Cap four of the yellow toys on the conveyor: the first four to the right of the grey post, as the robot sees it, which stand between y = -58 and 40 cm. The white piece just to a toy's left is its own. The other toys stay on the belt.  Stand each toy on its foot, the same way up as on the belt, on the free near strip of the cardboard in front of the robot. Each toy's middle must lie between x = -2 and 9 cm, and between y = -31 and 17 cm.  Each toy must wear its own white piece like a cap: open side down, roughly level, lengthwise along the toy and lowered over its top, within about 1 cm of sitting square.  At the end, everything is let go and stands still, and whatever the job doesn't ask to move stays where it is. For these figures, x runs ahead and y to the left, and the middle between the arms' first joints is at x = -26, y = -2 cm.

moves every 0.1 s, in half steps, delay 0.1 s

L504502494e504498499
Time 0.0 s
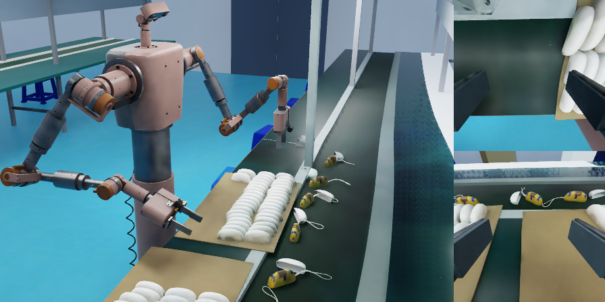C520 R476692596587538470467502406078e330664634 L563688781501600500466500406078e510668809

R504498501 L516506473500498500500e513490495
R504498501 L534512452498494501500e525480493
L546516433499490503500e536470489
L553522422499486503500e546460486
L557530416499482503500e550454486
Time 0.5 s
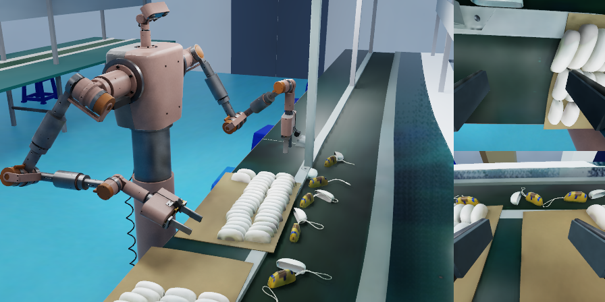C520 R476692596587538470467502406078e330664634 L573692768499600498474498403078e517662807

L560538417499478504500e554446485
L561540427502472506500e556440484
L560542442503466503500e554436485
L560540460503462503500e551434488
L561538480504460501500e547434488
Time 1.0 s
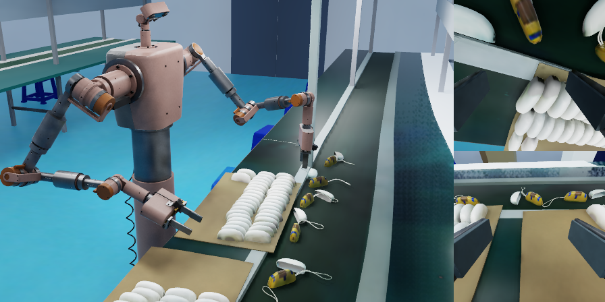C520 R476692596587539470467502406078e330664634 L589703751497600497505497400078e530648804

L562532495506458498500e538438488
L558526507504460499500e534442488
L552518513504466499500e526452491
L540510516503474497500e519464493
L522504509501484497500e509480497
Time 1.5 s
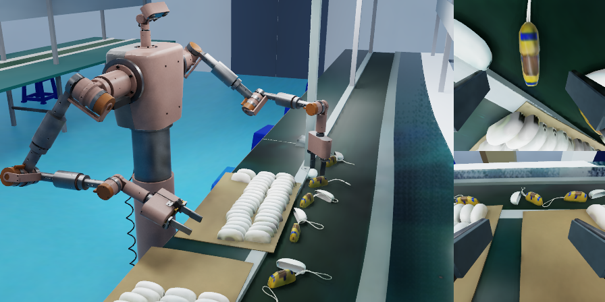C520 R476692596587539470467502406078e330664634 L603709753499600499539500408078e538635802

L507502502e503492497
hold
L497498497
L496498495
L497500497
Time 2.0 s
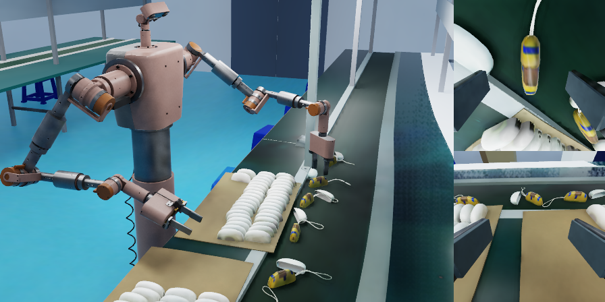C520 R476692596587539470467502406078e330665633 L605710754500600499542499409078e539633802

hold
hold
R518504491499496504468
R537506485500490511468
R549504483498488511488
R551502482498490511500
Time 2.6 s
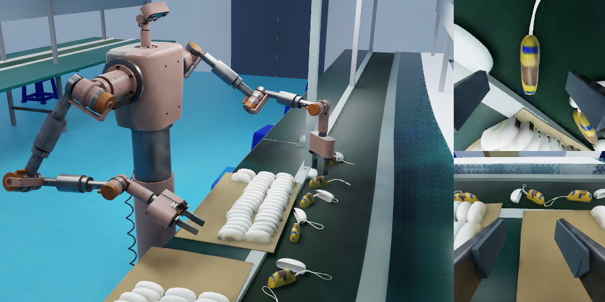C520 R482693593586543474471500404048e337668625 L605709753500600499542499409078e539633802

R548504481500490511500
R551504482500488511500
R550506480498488511500
R550502480497490510500e565518451
R548502481498490511500e567516455
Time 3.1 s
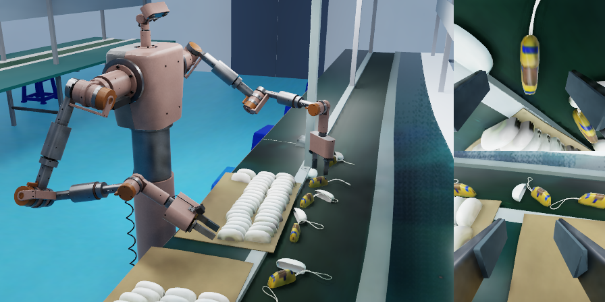C520 R495696588583553482481496402047e353674608 L605709753500600499542499409078e539633802

R549504483500490511500
R550504480500490511500
R549506483500490511500
R549504483498490511500
R548504481498490511500
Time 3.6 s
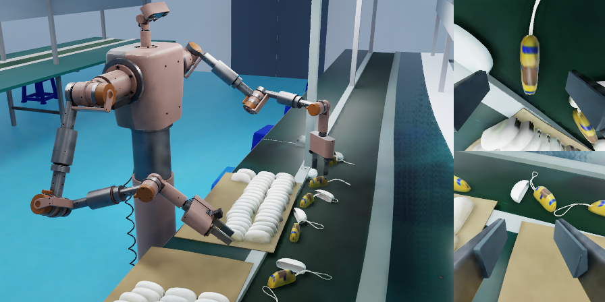C520 R507698584578562489491494401047e370676597 L605709753500600499542499409078e539633802

R550504480500488511500
R550506480500490511500
R548504481500490511500
R549504483500490513500
R549504483500490513500
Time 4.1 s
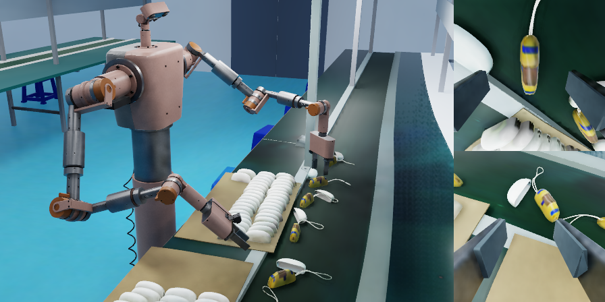C520 R519700579571570496502493400047e388675589 L605709753500600499542499409078e539633802

R551504482500490511500
R550504480500490511500
R549506483500490511500
R549506483500490511500
R547506483500490513500
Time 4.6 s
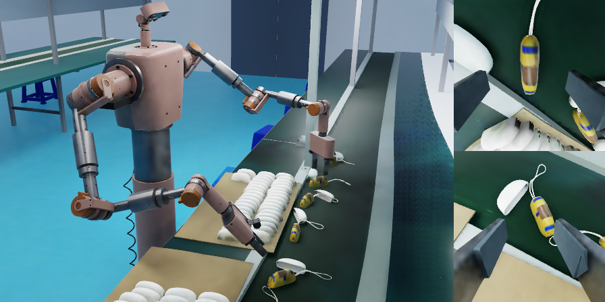C520 R532702574563577502513492401047e407670584 L605709753500600499542499409078e539633802

R547510483500490513500
R546512486500490511500
R529508492500496506500
R516506497500494506500
R514508497500490511500
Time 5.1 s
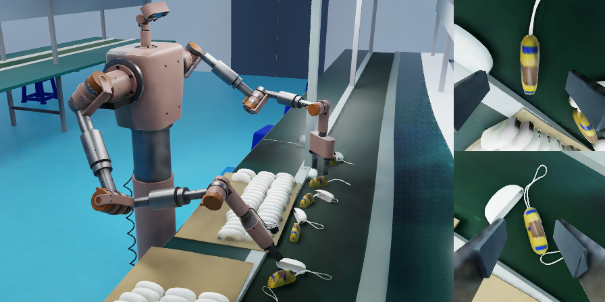C520 R540705571556583507521493403047e422664582 L605709753500600499542499409078e539633802

R513508495498490513500
R511506496498490511500
R509506497500490511500
R508508499500490511500
R508510499500490513500
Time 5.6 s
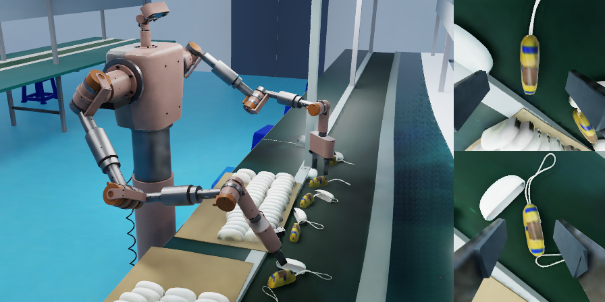C520 R543707570545589511531495405047e431659581 L605709753500600499542499409078e539633802

R506510498500490513500
R506508498500490511500
R506510500498490511500
R508510499498490513500
R508510499500490513500
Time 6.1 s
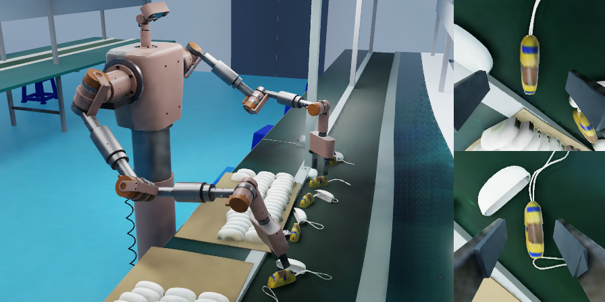C520 R544710570534593514541499409047e439653581 L605709753500600499542499409078e539633802

R504506499500496506500
hold
hold
hold
R503508497 L502510499500500500468
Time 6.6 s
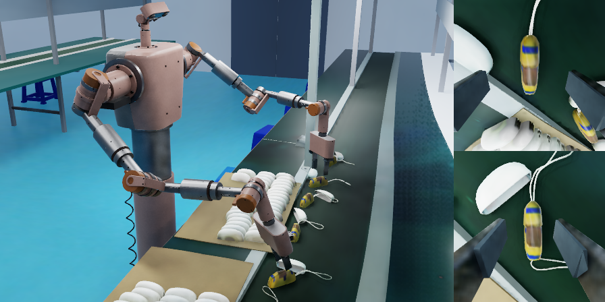C520 R545711570531594515543500410047e444650582 L605709753500600499542499409078e539633802

R505516496500498500500 L504520499500500500468
R505522496 L504524499502502499487
R505522496500498500500 L504526499
R502522499 L502526499
R501522502 L500526500
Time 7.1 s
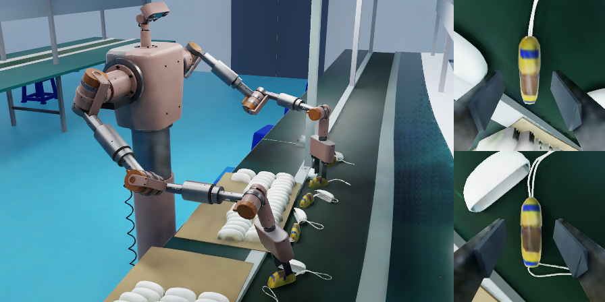C520 R545716569530594515545501410047e445650583 L606715753500600500541500409047e538633800

R501522502 L500524500
R500522500 L500524500
R500522500 L500526500
R498524501 L500526500
R498514501500498500460 L498514501500500500460
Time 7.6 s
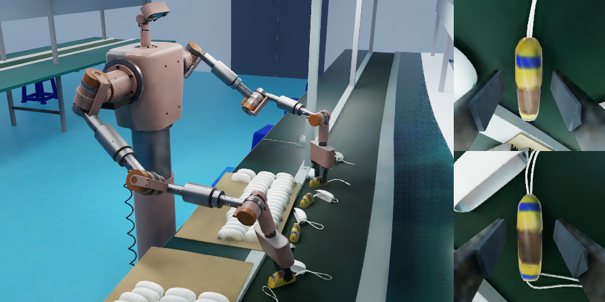C520 R546721569530594515545500410047e446650584 L606722753500600500541500409047e538634798

R500504500500498500460 L498504501500500500460
R500500500500500500473e506502511 L500500500500500500474
R500502500500500500475e504504511 L500502500500500500475
R503500503502500499475 L500500500500500500475
R501500502500500500475 L500500500500500500475
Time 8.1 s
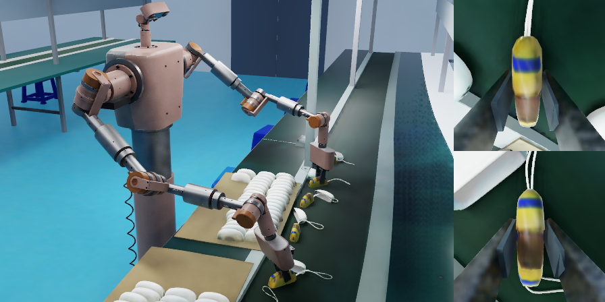C520 R546722568530594515546500411026e446651585 L606722753500600500541500409026e538634798

R499470503 L504470499
R498440505 L506438498
R484430533498496501490 L480424490500512500490
R471426561496494501490 L450422484501526502490
R466432572496492501490 L428430483503532501490
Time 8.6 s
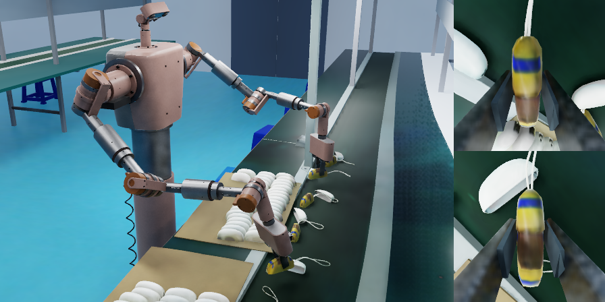C520 R543708576529595515547500411026e443652584 L601708751499600500533501405026e538634802

R466440572496492501490 L420438484503534501490
R465442570496492501490 L417440483503534503490
R465440570494492502490 L417440483503534501490
R466440572494494502490e505514526 L417438481503536501490
R468440571496492501490e511512530 L417440483503536503490
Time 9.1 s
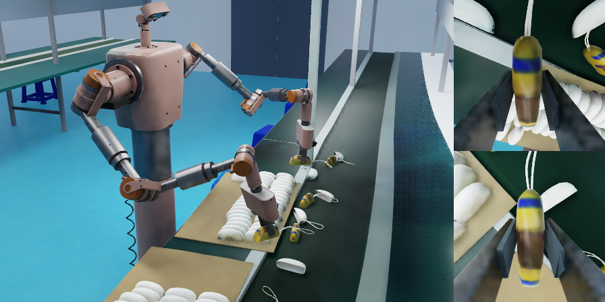C520 R533693596525596513553498415026e441657587 L579692746498600504502504400026e537638809

R468440571496492501490 L417440483503534501490
R468438571496494501490 L417438481501534502490
R476450557496494501490 L433450484501536502490
R481460543496494501490 L449462488503534501490
R492478520 L474480492503518501490
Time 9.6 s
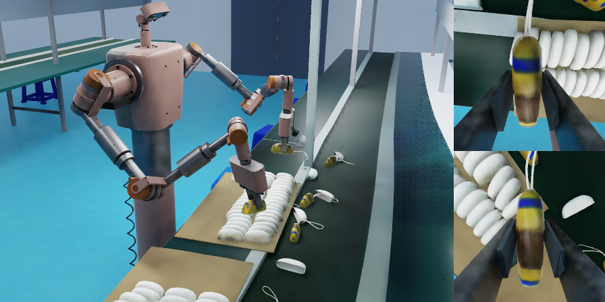C520 R524680612521597512558497419026e444658592 L560678743497600507470506405026e538637809

R501492504 L494494496
hold
R502498495
R502498495
R503498497
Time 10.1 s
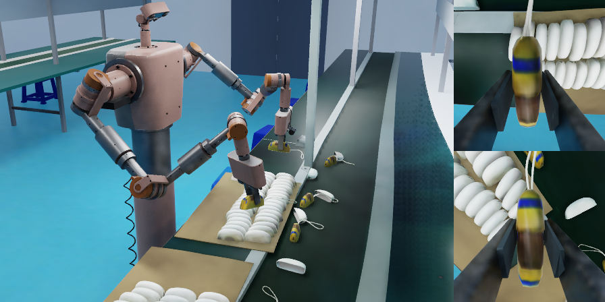C520 R524679613521597512559497419026e445657593 L559677742497600508468506405026e538636808

hold
hold
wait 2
L497500499500502500490e498502501
L494506500500508500490e496506499
L490514497500514500490e493512498
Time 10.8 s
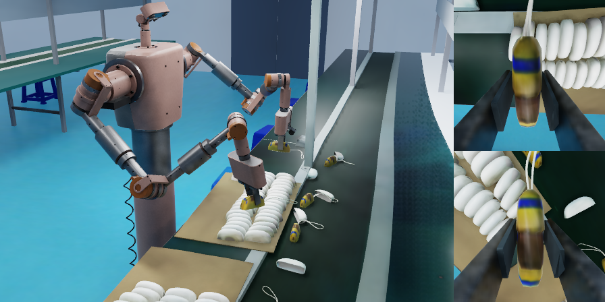C520 R524679613521597512558497419026e445657593 L559677742498600508466506406026e537637807

L483518495501520502490e490518495
L479524495501526502490e485524493
L474530492501530502490e482530492
L467534491503536501490e477534489
L462536490503542501490e474538488
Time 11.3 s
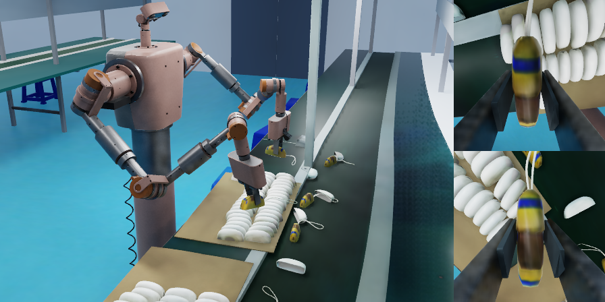C520 R524679613521597512558497419026e445657593 L553684741499600509442507419026e533643806

L460536489501544504490e471542489
L455538488501546504490e466544489
L451540488499550504490e462546490
L447540487499552504490e460546489
L447536487499552504490e457546488
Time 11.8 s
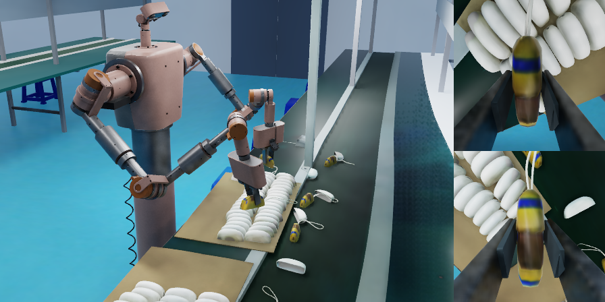C520 R524679613521597512558497419026e445657593 L542694738501599510411505454026e525654803

L444534486499554504490e453546487
L442534487498554505490e451546488
L440530485498554505490e450544490
L440526487498552505490e447542489
L440524487498550505490e447540489
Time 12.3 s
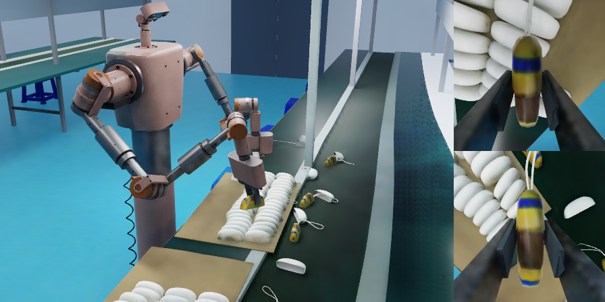C520 R524679613521597512558497419026e445657593 L528702735502600508400501506026e513665800

L440522487497550503490e446538492
L443518489495548504490e447534494
L443516490495544504490e449532493
L448512491497542503490e450528492
L452508492497540503490e452524492
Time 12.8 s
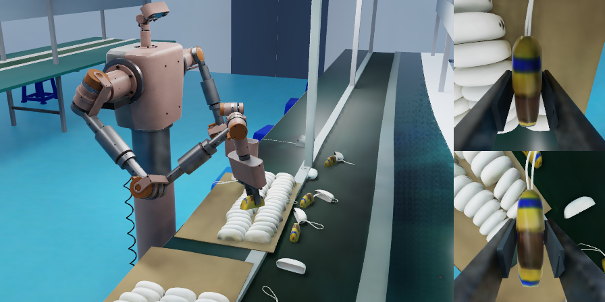C520 R524679613521597512558497419026e445657593 L514707732502600505413499549026e500674798

L457508492495534504490e456522495
L459506493495530504490e460518495
L464504496496528501490e464516496
L471502497498522501490e469512496
L478502497498516501490e475508496
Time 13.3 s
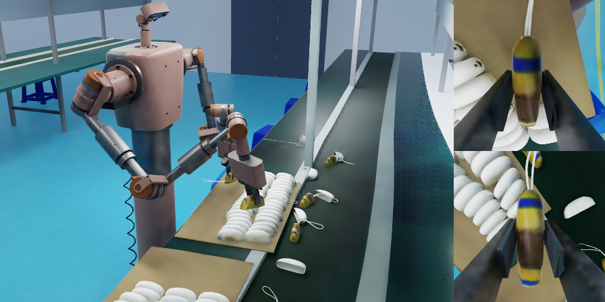C520 R524679613521597512558497419026e445657593 L504708731501600501431500572026e490678797

L484500497498512501490e482506498
L489500498499508503490e491504499
L496500499e496502499
hold
hold
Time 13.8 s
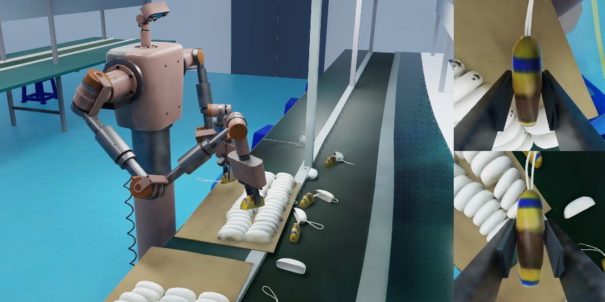C520 R524679613521597512558497419026e444658594 L502708730500600500436500576026e487679796

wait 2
R496508514e497506503
R489532553496500499490e488520515
R476558604493498498490e479536531
R455580654495496498490e467550546
R431588692498492494490e459556553
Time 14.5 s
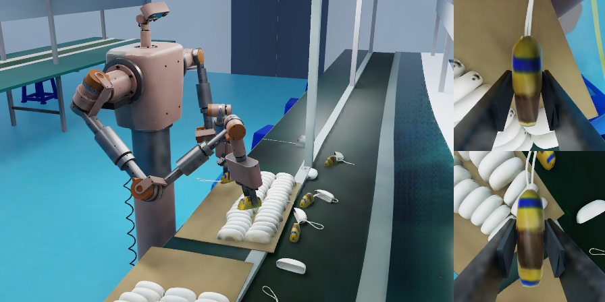C520 R520689632523597508556493418026e441663599 L502708730500600500436500577026e487679796

R403586715504488494490e452556555
R381572719511486496490e452550555
R371552699514486497490e454542550
R386532657514486497490e464532541
R424516597510490499490e475518524
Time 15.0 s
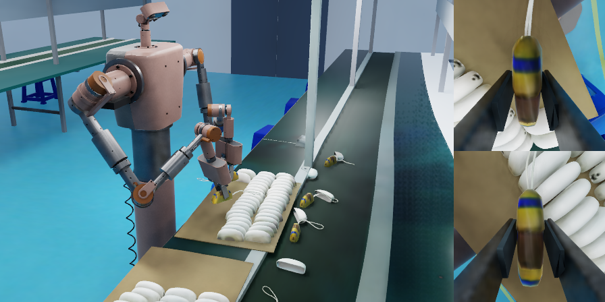C520 R492705684526594520564499423026e431674611 L502708730500600500436500576026e487679796

R467506537504496501490e491508510
R494500506
hold
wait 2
R500510500 L500510500
R500520500 L500520500
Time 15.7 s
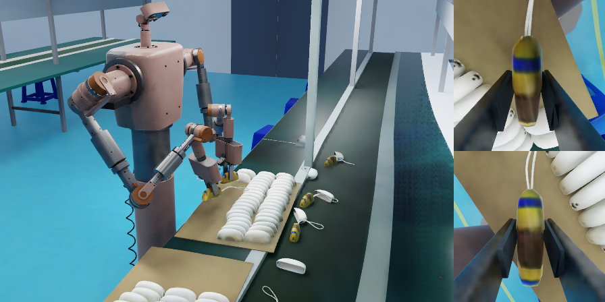C520 R488706688526594522565500424026e428677613 L502709730500600500436500577026e487680796

R498524501 L500524500
R498524501 L498524501
R499522498 L498522501
R497522499 L501520502
R498522501 L501520502
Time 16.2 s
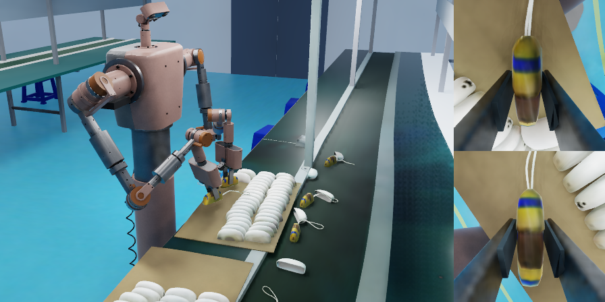C520 R488712688526594522564500424026e425678612 L502714730500600500435500576026e486680799

R498522501 L501520502e483506506
R500520500 L500512500e483506500
R500520500 L498504501
R500512500 L500500500500498500519
R497504499 L500500500500500500519
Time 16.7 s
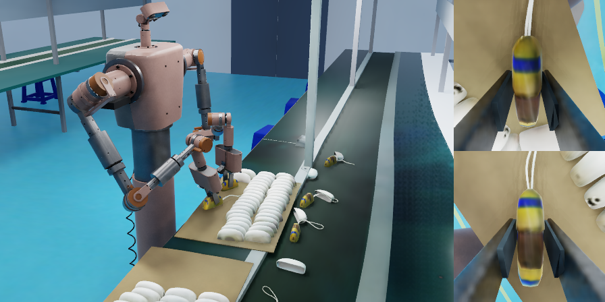C520 R488716688526594522564500424026e423678612 L502717731500600501435499576033e484681800

L500500500500500500511
hold
hold
hold
R500500500500500500519
R500500500500500500519
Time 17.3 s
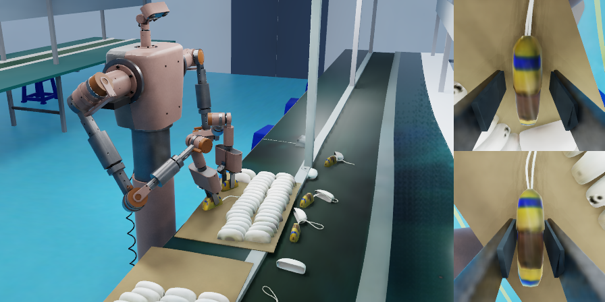C520 R488716688526594522564500424033e423678612 L502717731500600501435499576044e484681799

R500500500500500500511
hold
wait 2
R500470500 L500470500
R502440499 L502440499
R519424476499512498511 L528426490498502501500
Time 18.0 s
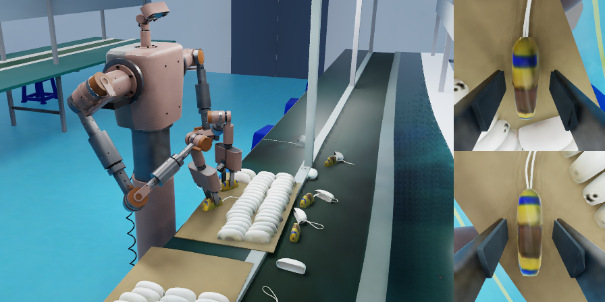C520 R488711687526594522564500423045e425677612 L502711731500600501435499576044e486679797

R533422454499524496511 L555422481
R544428438496528495500 L572428476496502501500
R548434432495530493500 L580434476494502502500e582452473
R549436429497532492500 L586438478495502504500e591444482
R549438429498532494500 L587438477
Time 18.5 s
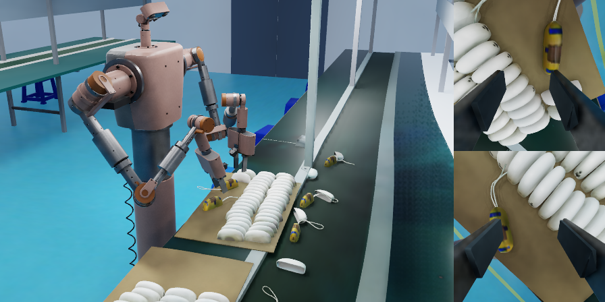C520 R498693673534593512542496409056e434673611 L519693725496600498438499578044e500671788

R541450441496534495500 L570448481496502501500
R531460455496534495500 L552460486496502501500e562454501
R516478479497516497500 L527480492e544470510
R505494496 L511492500
hold
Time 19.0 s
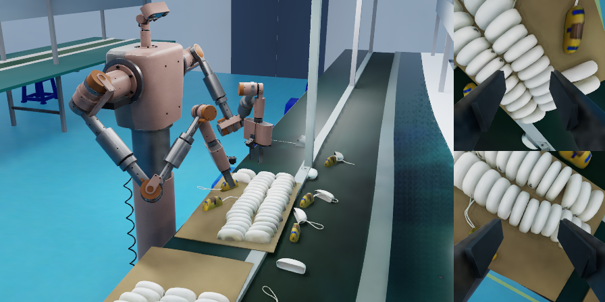C520 R505685663538592502522493403056e440669611 L530685722496600495438501579044e513661786

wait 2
L503504497e503498501
L514512485499502503500e511492502
L526524472498502505500e521484505
L539534461495500504500e529476509
L554544455493498505500e536470511
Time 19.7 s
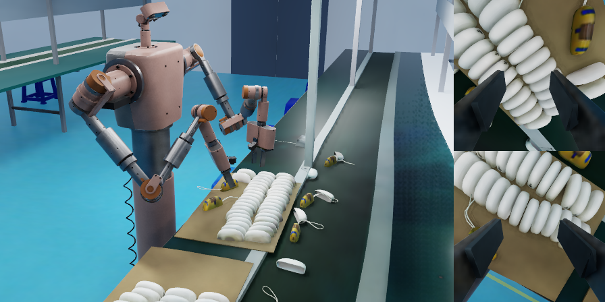C520 R505685663538592502522493403056e440669611 L535690716493600493439501579044e517658787

L567550455491496505500e540464511
L581552458489492506500e543460512
L594552466489486504500e543456512
L606548477488482502500e543454514
L614542487487482500500e539452514
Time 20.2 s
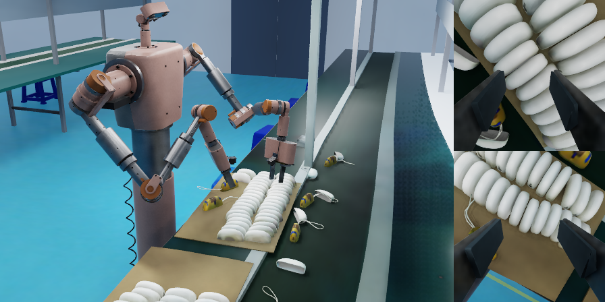C520 R505685663538592502522493403056e440669611 L557703705490598481432507573044e527648790

L616536499487480498500e536454513
L613526508488478496500e531460515
L600518513492480494500e525466510
L577512513494486496500e517472507
L546506509495492498500e510484505
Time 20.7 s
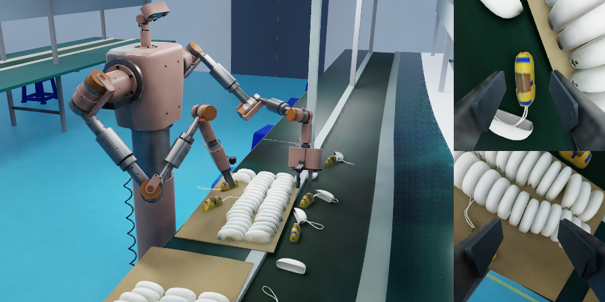C520 R505685663538592502522493403056e440669611 L583710706497595470422516560044e534639793

L518502504e504496505
L503500503
hold
hold
hold
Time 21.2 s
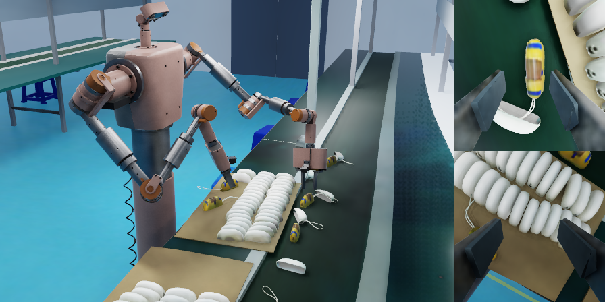C520 R505685663538592502522493403056e440669611 L585710707498595469421517558044e535637794

hold
R507498495502502499500e500500500
R530496483502508499500e504498501
R561494461503516497500e511492502
R587492441505524496500e516490503
R603492419506530498500e523486505
R612494398506534498500e525482504
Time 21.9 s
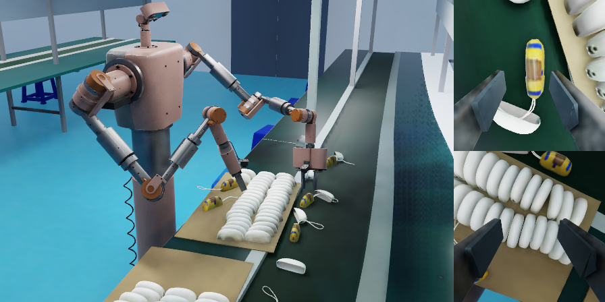C520 R521684650539592498506495400056e443667612 L585710707498595469421517558044e535637794

R613502381506536498500e527480503
R606512369506538500500e529478504
R594524358508538504500e529476504
R577536358506534506500e529474504
R557550367505530509500e529474504
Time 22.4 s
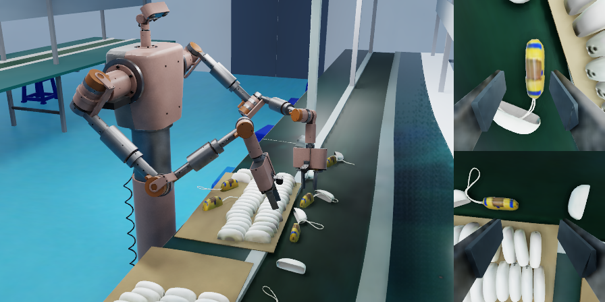C520 R548689615536593489474499403056e450661613 L585710707498595469421517558044e535637794

R539562382506526511500e527474503
R523568398507522513500e527474503
R510572420507518513500e525474504
R501572442508512512500e520478503
R497564461508508512500e520478501
